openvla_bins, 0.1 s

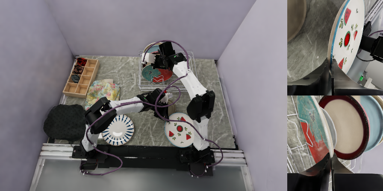R 96 -196 976, -39 -12 91, 9 -99 -9, 6. L 143 142 939, 73 42 54, 60 1 -80, 8. Camera 985, 2 -47 -88

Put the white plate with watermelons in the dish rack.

128 128 128 128 128 128 0 128 129 130 128 127 129 0
